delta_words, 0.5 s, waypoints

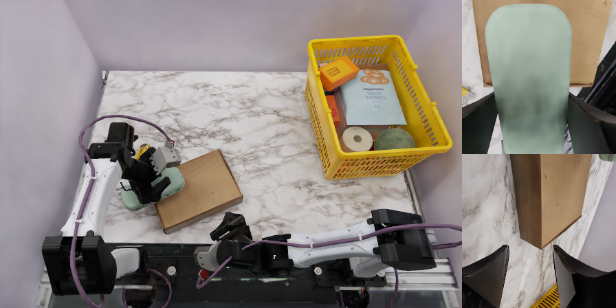R -6 874 248, -55 62 56, -25 -76 60, 49. L -225 852 351, 44 89 16, 46 -7 -89, 73. Camera 983, 0 88 48, 100 0 0

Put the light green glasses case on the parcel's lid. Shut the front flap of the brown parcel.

R open 1 L right 85 up 8 away 31 tipaway 3 cw 4 tipleft 1 close 18
